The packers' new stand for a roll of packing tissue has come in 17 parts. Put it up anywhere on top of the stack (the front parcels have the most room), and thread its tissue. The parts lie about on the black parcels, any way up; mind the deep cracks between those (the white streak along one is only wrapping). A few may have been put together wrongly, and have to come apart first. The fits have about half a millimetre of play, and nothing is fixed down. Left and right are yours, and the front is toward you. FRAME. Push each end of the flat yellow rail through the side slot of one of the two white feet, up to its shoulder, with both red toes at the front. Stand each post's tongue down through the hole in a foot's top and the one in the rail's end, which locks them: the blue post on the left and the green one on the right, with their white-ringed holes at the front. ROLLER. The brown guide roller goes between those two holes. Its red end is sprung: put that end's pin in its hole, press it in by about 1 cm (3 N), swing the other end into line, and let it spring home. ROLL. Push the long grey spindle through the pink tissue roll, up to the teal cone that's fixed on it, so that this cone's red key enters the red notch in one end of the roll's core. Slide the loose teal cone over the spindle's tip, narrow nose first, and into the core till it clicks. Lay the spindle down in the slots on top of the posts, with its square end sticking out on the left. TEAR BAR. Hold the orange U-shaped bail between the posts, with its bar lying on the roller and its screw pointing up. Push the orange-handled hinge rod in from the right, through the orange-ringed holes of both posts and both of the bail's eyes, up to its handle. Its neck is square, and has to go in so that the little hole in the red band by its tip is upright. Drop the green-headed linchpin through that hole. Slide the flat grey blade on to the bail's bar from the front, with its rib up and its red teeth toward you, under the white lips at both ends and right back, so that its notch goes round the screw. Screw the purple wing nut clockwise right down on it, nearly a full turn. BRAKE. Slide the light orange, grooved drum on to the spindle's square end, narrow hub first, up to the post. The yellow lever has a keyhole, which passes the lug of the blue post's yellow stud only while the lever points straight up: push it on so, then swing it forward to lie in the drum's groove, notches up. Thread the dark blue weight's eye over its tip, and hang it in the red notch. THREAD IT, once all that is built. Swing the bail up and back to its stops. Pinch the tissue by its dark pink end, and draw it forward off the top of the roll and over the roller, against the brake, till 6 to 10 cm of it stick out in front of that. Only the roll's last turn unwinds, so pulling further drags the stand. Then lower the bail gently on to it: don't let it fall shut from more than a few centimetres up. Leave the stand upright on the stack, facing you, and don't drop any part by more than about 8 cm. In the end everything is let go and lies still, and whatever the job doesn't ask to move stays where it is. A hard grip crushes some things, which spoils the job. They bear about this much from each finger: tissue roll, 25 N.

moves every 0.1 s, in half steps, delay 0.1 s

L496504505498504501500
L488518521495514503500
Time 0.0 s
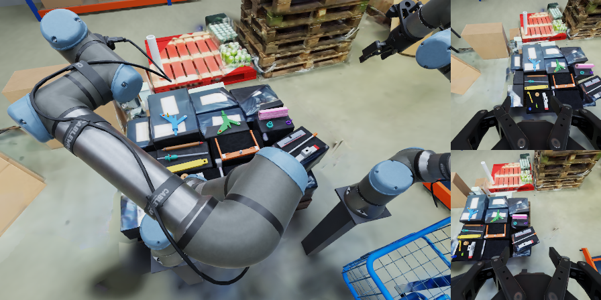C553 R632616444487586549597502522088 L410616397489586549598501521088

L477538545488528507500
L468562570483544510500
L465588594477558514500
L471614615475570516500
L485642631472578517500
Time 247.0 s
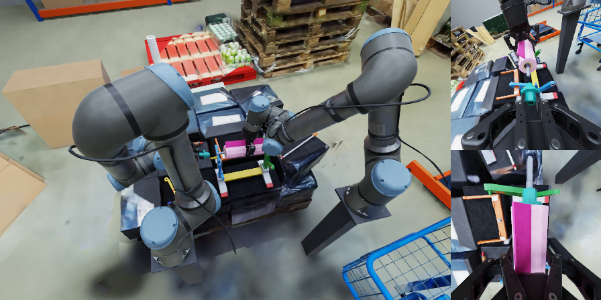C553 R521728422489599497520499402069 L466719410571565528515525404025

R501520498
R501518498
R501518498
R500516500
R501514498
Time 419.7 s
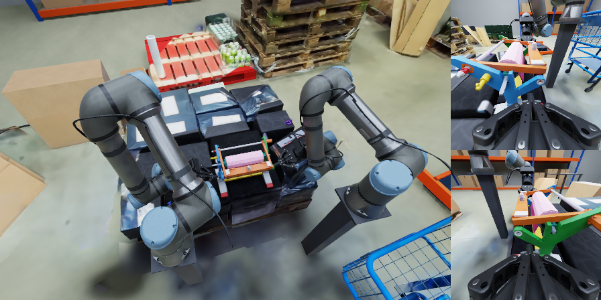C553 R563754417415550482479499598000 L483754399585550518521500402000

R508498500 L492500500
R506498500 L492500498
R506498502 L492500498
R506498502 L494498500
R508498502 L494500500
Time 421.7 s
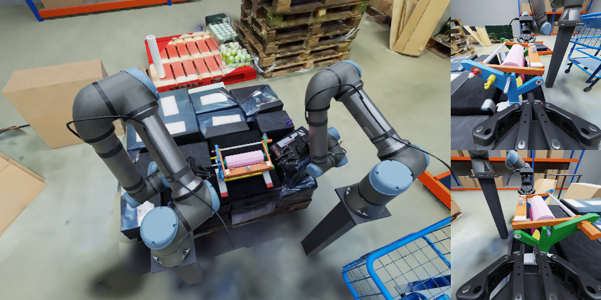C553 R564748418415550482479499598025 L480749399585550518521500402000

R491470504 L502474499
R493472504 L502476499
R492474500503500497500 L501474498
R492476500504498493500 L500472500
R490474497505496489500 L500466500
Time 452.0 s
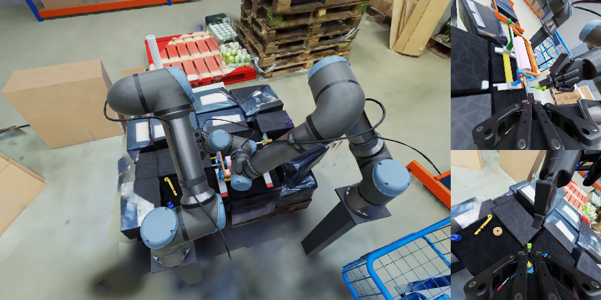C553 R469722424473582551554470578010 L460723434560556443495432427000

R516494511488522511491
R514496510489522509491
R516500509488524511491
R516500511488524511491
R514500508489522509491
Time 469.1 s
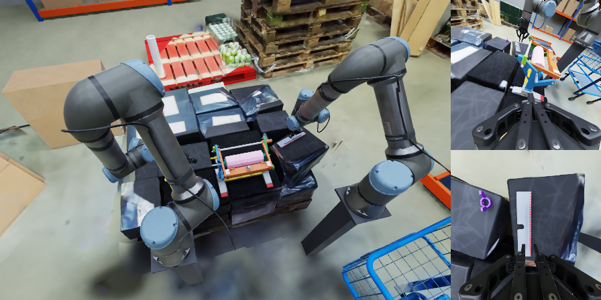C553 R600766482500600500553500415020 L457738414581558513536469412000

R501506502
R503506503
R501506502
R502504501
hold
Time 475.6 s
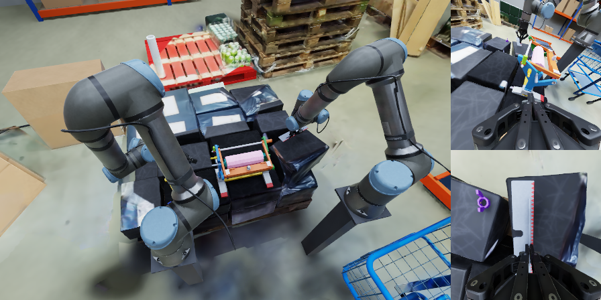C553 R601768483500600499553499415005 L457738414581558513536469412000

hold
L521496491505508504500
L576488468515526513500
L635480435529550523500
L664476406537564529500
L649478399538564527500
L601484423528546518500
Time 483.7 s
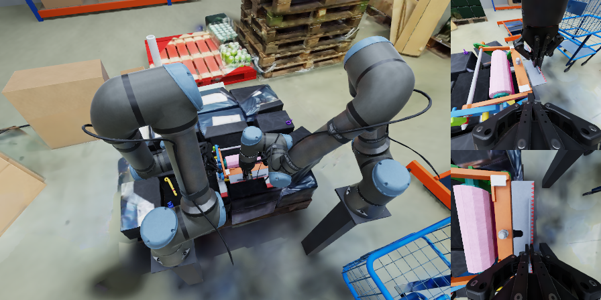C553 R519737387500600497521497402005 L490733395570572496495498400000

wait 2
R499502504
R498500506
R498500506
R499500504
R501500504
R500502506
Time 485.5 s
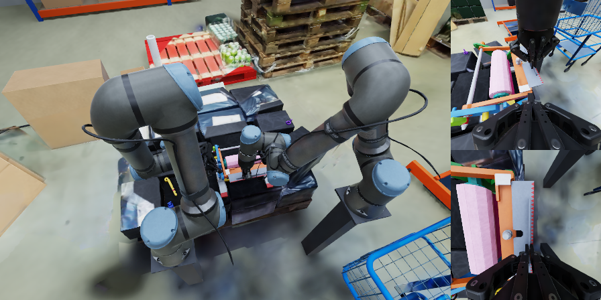C553 R518738390500600497521497402005 L490733395570572496495498400000

hold
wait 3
R499500504
R498500506502500501495
R498502508504500499495
R498502508506500500495
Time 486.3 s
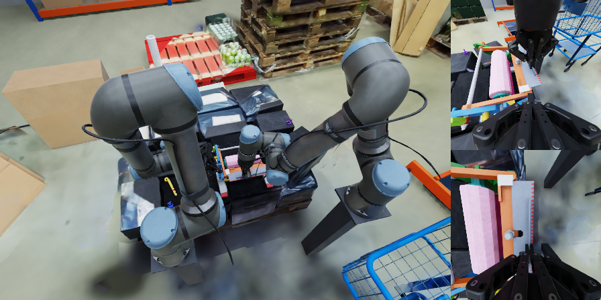C553 R518738391500600498521498402005 L490733395570572496495498400000

R498502508
R498500508
R498500508
R498500508
R498498508
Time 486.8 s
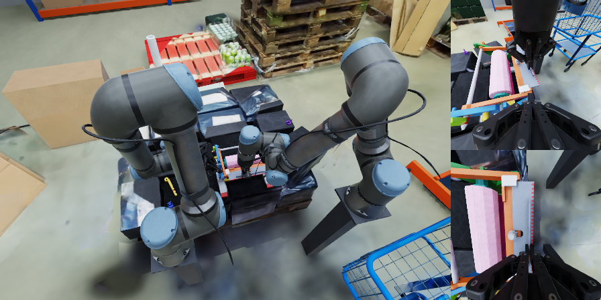C553 R518738393501600501521500402005 L490733395570572496495498400000

R498498506
R498500506
R496500505
R498500506
R498498506
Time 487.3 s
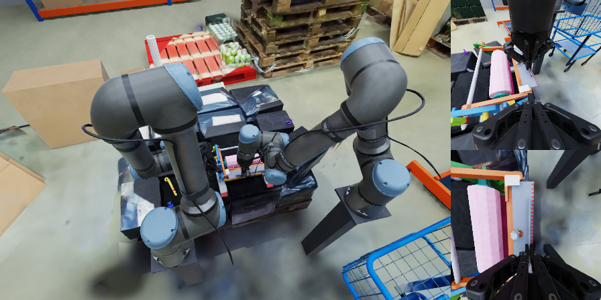C553 R517738394501600501521500402005 L490733395570572496495498400000

R498498506
R498500506
R499500504
R499500504
R498498506
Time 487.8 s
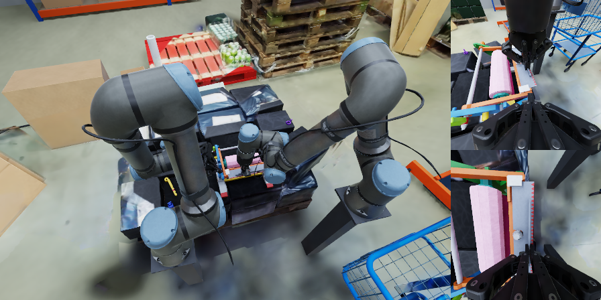C553 R517738395501600501521500402005 L490733395570572496495498400000

R498500506
R499500504
hold
hold
hold
R500498500500500500515
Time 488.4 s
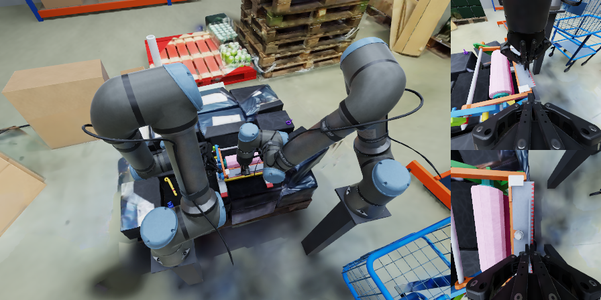C553 R517738396501600501521500402005 L490733395570572496495498400000

R500498500500500500515
R500500500500500500516
R498500499500500500505
R498500499
R500500500
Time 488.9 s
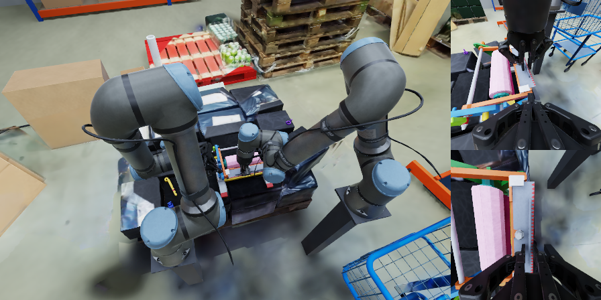C553 R517738396501600501521500402020 L490733395570572496495498400000

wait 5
R500488500
R500476500
R498466499
R496464499
R496464499
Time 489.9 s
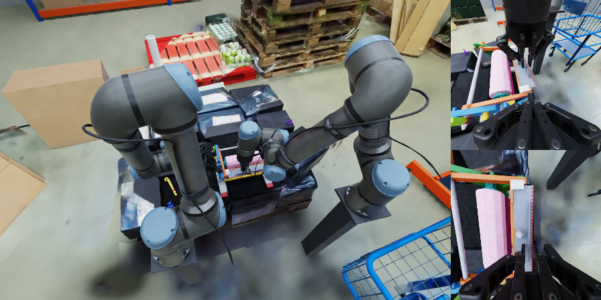C553 R518735396501600500521500402020 L490733395570572496495498400000

R496468499
R496470501
R496468501
R496464501
R496468499
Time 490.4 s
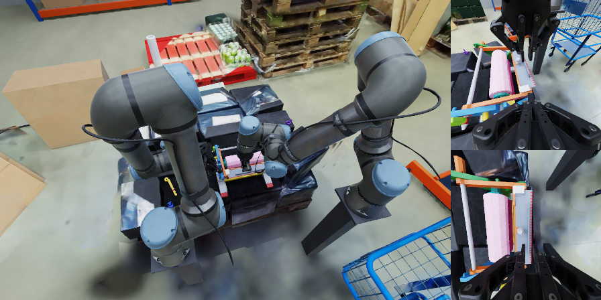C553 R517728396501600500521500402020 L490733395570572496495498400000

R496480499
R496492499
R496498501
R496498501
R496498501
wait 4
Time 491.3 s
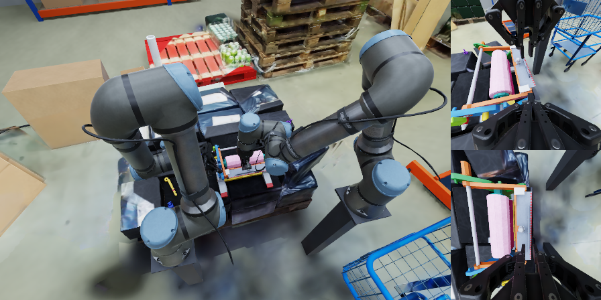C553 R517725396501600501521500402020 L490733395570572496495498400000

hold
R507500519500504500500
R527504572500518500500
R561506644500536500500
R598510703500552500500
R635512728500560500500
R662514725500562500500
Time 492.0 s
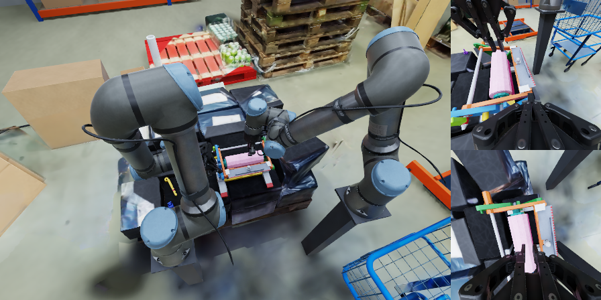C553 R529726423501600500498500400020 L490733395570572496495498400000

R671512696500558500500
R652510652500548500500
R605506592500532500500
R549504541500514500500
R512502510
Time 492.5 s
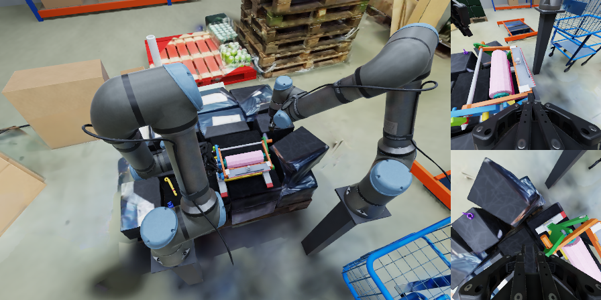C553 R561728459501600500461500408020 L490733395570572496495498400000

hold
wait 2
R505506520500506500500
R518528574500518500500
R545560648500536500500
R586596710500552500500
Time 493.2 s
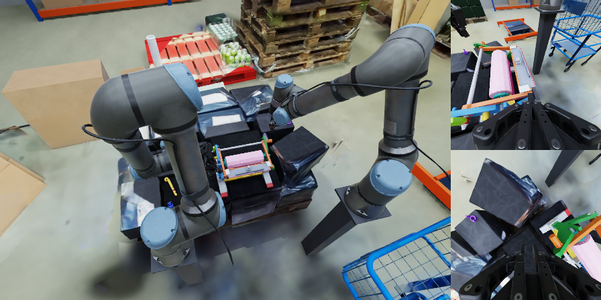C553 R563731468501600500454500411020 L490733395570572496495498400000

R629624739500562500500
R597586655500542500500
R618594642500540500500
R641604634500542500500
R678630655500550500500
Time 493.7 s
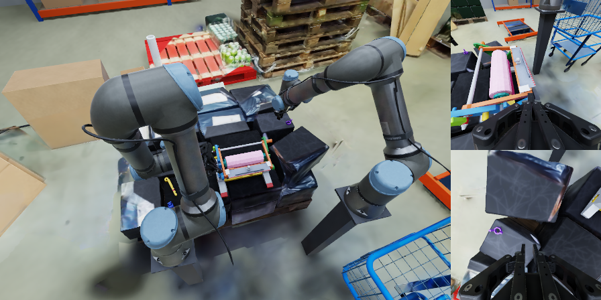C553 R587753509501600500425500434020 L490733395570572496495498400000

R626590590500532500500
R560542538500514500500
R517510507
hold
hold
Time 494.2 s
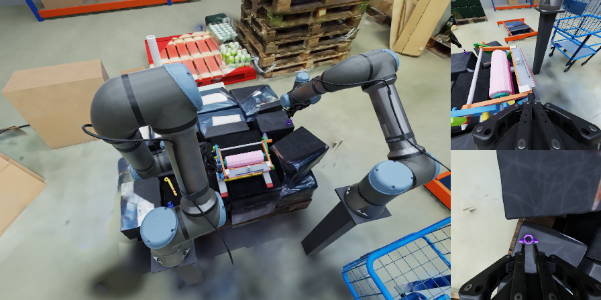C553 R608768525500600500414500449020 L490733395570572496495498400000

hold
R500512500500500500540
R500522500499500502540
R500530500499500502540
R500528500501500502536
R500526500502500501524
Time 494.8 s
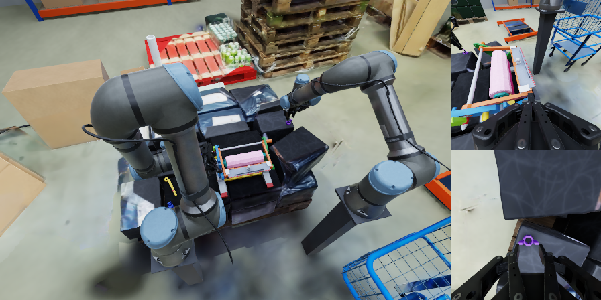C553 R608771525500600500414500449053 L490733395570572496495498400000

R500524500500500500511
R501522498
R500520500
R500518500
R499516502
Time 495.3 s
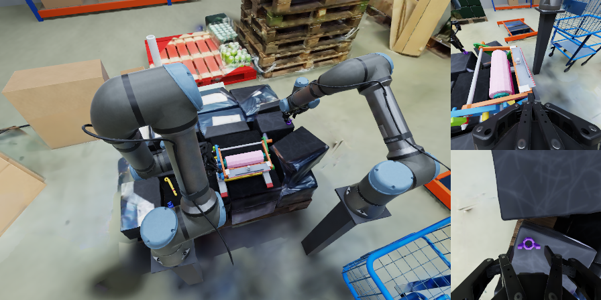C553 R608776525500600500414500449070 L490733395570572496495498400000

R499512502
R500512500
R500510500
R500510500
R499510502
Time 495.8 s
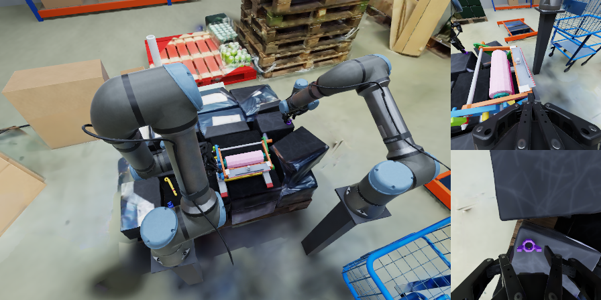C553 R608779525500600500414500449070 L490733395570572496495498400000

R499510502
R500508500
R500508500
R500508500
R500508500
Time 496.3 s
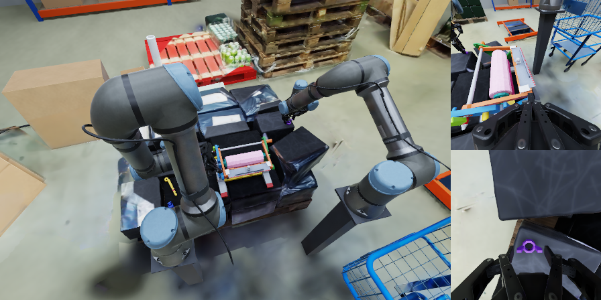C553 R608781525500600500414500449070 L490733395570572496495498400000

R500506500
R500506500
R500508500
R500508500
R500508500
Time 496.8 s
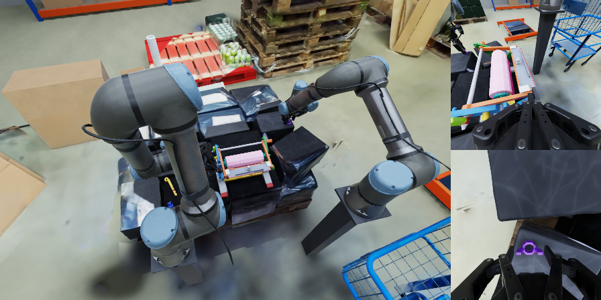C553 R608782525500600500414500449070 L490733395570572496495498400000

R500506500
R500506500
R500506500
R498504501
hold
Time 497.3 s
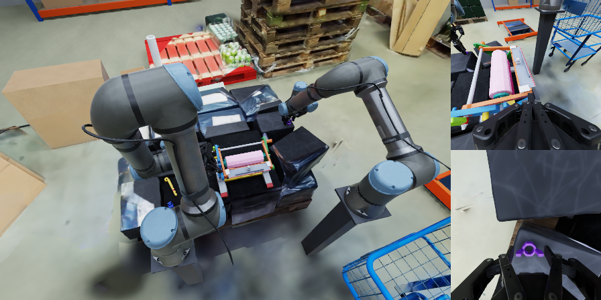C553 R608783525500600500414500449070 L490733395570572496495498400000

hold
hold
R500502500499500502460
R500502500499500502460
R500502500499500502460
R502500501500500500460
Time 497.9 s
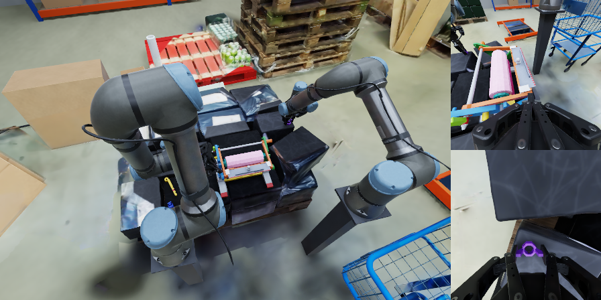C553 R607783525499600500414499449055 L490733395570572496495498400000

R502500501500500500460
R502500501500500500460
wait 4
R498488499
R498476499
R500476500
R500476500
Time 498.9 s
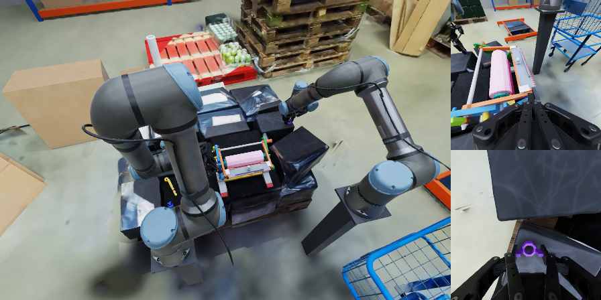C553 R607781525499600500414499449055 L490733395570572496495498400000

R501472498
R501464498
R500464500
R500476500
R500476500
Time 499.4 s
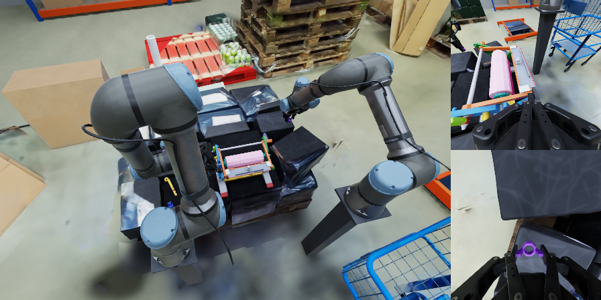C553 R607775525499600500414499449055 L490733395570572496495498400000

R501472498
R500464500
R500464500
R500476500
R501488498
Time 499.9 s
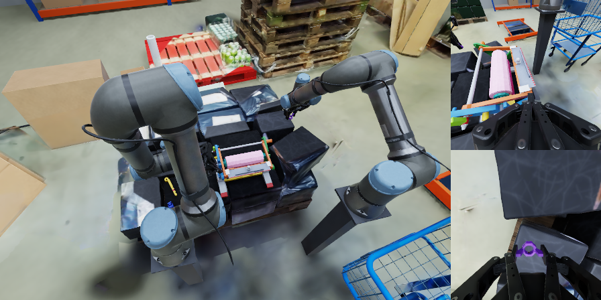C553 R607769525499600500414499449055 L490733395570572496495498400000

hold
hold
hold
hold
hold
hold
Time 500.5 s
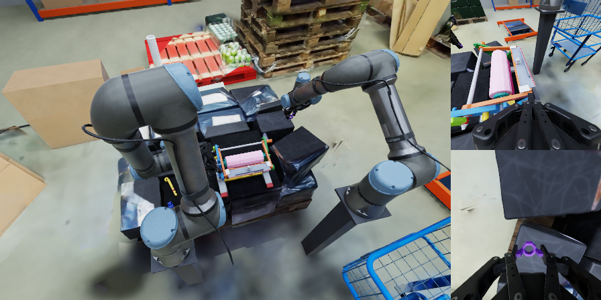C553 R608768525499600500414499449055 L490733395570572496495498400000

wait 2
R498498499
R496498499502494501490
R493494496502490501490
R488492492500482500490
R484488489501478498490
R481488486501472498490
R478484483501468498490
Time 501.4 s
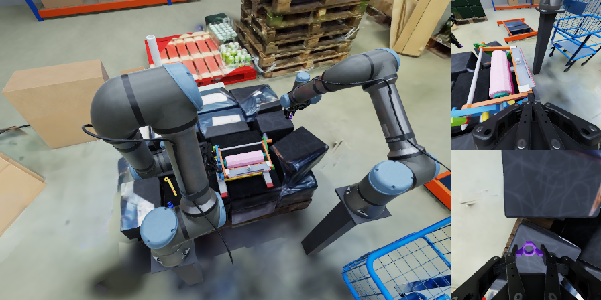C553 R606767523499600500420499440055 L490733395570572496495498400000

R476482483501464498490
R473480478501458498490
R471478477501454498490
R470476475501450498490
R468474472501448498490
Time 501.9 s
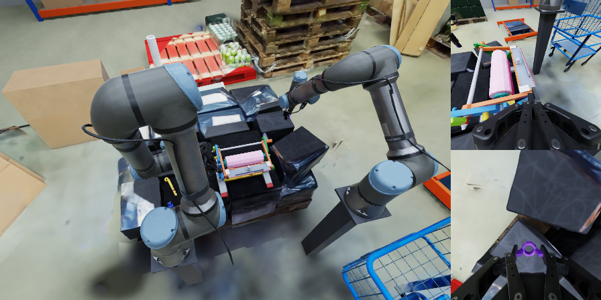C553 R600762519500600501443501418055 L490733395570572496495498400000

R467474470501444498490
R465472469501440498490
R464472467501438498490
R465470463501436498490
R465470461501434498490
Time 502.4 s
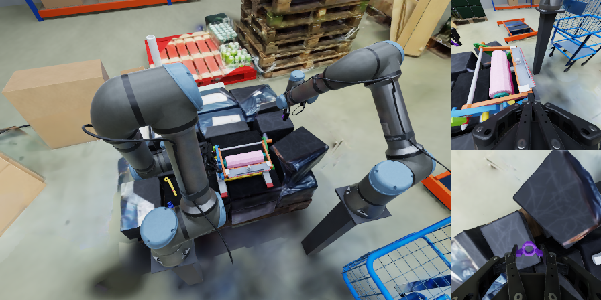C553 R592756512501600501486502401055 L490733395570572496495498400000

R465470461502432499490
R464470459502432499490
R464470459503430497490
R466470457501430496490
R468472458501428496490
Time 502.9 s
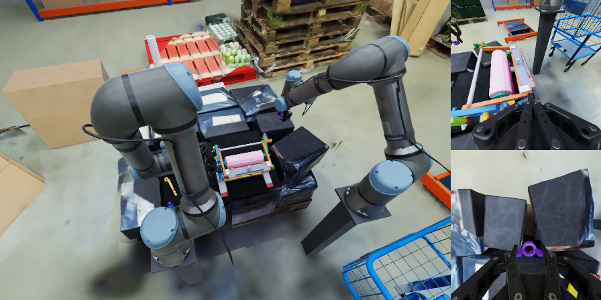C553 R585749503501600503539503408055 L490733395570572496495498400000

R470472454501430498490
R470472452501428498490
R471472454501430498490
R473474455501430496490
R474476453503432497490
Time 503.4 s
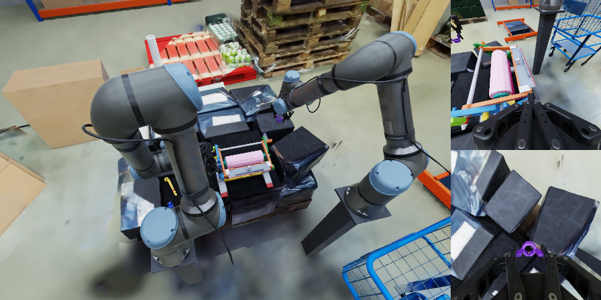C553 R578742492501600505583502444055 L490733395570572496495498400000

R476476454503432497490
R477476456502434499490
R481478457501438498490
R483482458501440498490
R482482460501442496490
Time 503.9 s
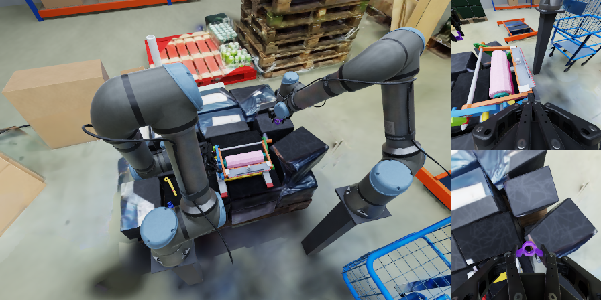C553 R573737482499600506600501493055 L490733395570572496495498400000

R484484460501444496490
R488484463501448498490
R489486466501452498490
R488486468502456499490
R490488470502460499490
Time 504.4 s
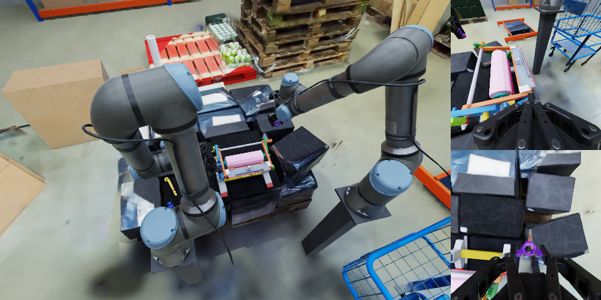C553 R570733473498600507593499537055 L490733395570572496495498400000

R493490475501464498490
R493492479501468498490
R495494480501472498490
R496496484500478500490
R497496489500484500490
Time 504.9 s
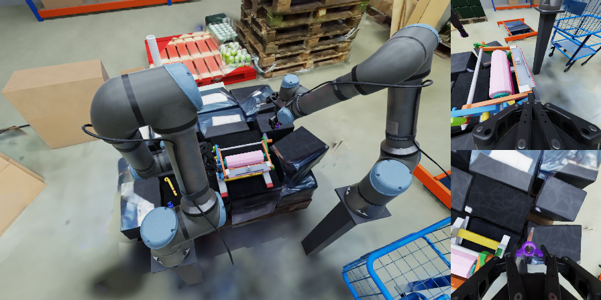C553 R569731468498600507582498557055 L490733395570572496495498400000

R498498493500492500490
R499500496
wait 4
R499500498500498500490
R493498494500490500490
R487496488501480498490
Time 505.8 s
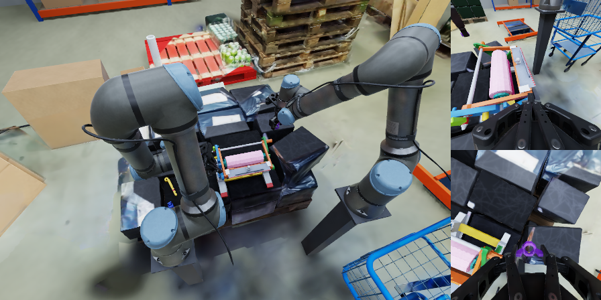C553 R568731467497600507578498562055 L490733395570572496495498400000

R478492481501470498490
R472490473501462498490
R468488468502452499490
R462486460502444499490
R458484457502438499490
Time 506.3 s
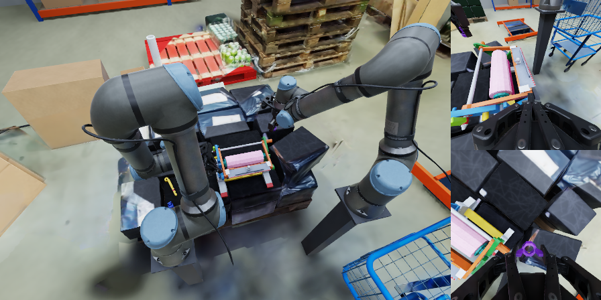C553 R562729462496600507558496582055 L490733395570572496495498400000

R456482452501434496490
R457484448501428496490
R456482444503424497490
R456482442502422499490
R455482439503422497490
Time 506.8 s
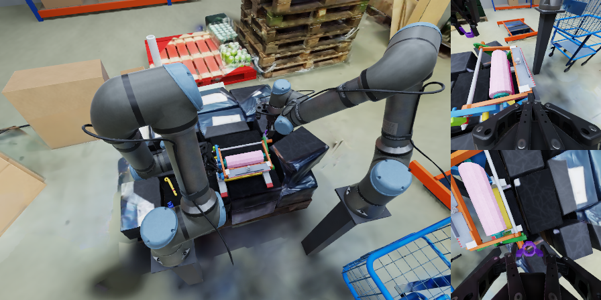C553 R552725450495600506505494600055 L490733395570572496495498400000

R459482438503420497490
R462484437503420497490
R466484438503422497490
R468484439503426497490
R471484442503430497490
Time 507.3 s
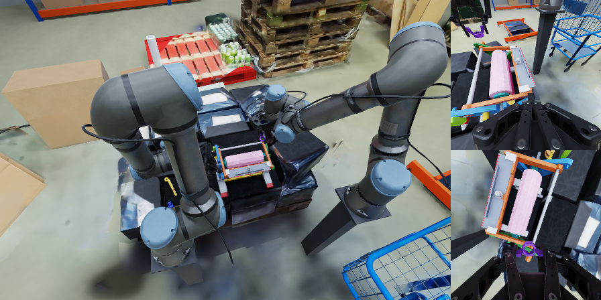C553 R543722436494600505446492584055 L490733395570572496495498400000

R474486447501434496490
R478488452501440496490
R484490456501446498490
R486490461502454499490
R488492468502462499490
